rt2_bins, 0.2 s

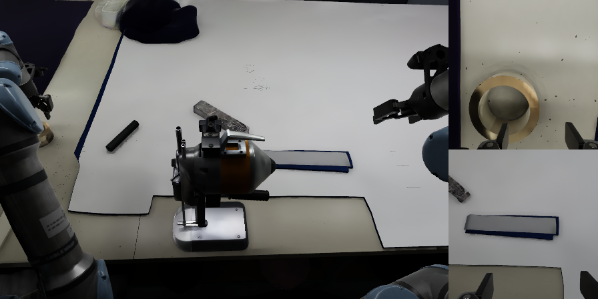R 379 -451 419, 47 2 -88, 2 -100 -1, 88. L 711 621 105, 0 1 -100, 6 -100 -1, 61. Camera -120 -1 896, 65 -6 -76, -4 -100 5

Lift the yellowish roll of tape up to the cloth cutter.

0 128 128 128 128 128 128 0 128 128 119 128 128 128 77
